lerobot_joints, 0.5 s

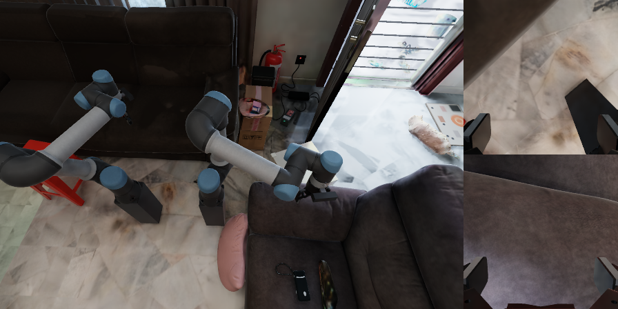R joints -297 -94 101 -99 -98 55, -122 -715 750, -15 3 -99, -15 99 6, 85. L joints -205 -116 117 -90 -91 18, 328 242 740, -3 0 -100, -68 -73 2, 85. Camera -481 -388 1698, 53 2 -85, 4 -100 0
{"right_j1.pos": -296.7, "right_j2.pos": -93.6, "right_j3.pos": 100.8, "right_j4.pos": -99.3, "right_j5.pos": -98.3, "right_j6.pos": 54.7, "right_grip.pos": 100, "left_j1.pos": -204.6, "left_j2.pos": -115.5, "left_j3.pos": 117.1, "left_j4.pos": -89.9, "left_j5.pos": -90.9, "left_j6.pos": 18.2, "left_grip.pos": 100}

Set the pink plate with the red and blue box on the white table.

{"right_j1.pos": -287.5, "right_j2.pos": -87.8, "right_j3.pos": 102.2, "right_j4.pos": -82.4, "right_j5.pos": -76.5, "right_j6.pos": 53.6, "right_grip.pos": 99, "left_j1.pos": -204.6, "left_j2.pos": -115.5, "left_j3.pos": 117.1, "left_j4.pos": -89.9, "left_j5.pos": -90.9, "left_j6.pos": 18.2, "left_grip.pos": 100}
